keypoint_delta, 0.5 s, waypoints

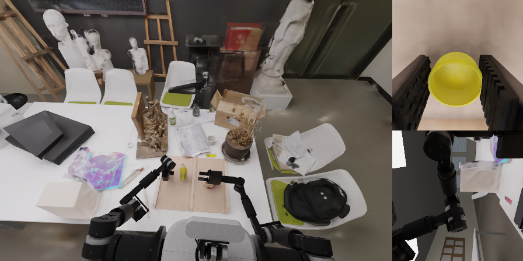R 59 1158 533, -99 -7 9, -7 100 1, 80. L -198 1385 634, -1 100 0, -8 0 -100, 30. Camera 1410, 2 78 63, 100 -3 0

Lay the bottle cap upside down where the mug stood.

R500500500500496500500505500 L500498500498499479501499519
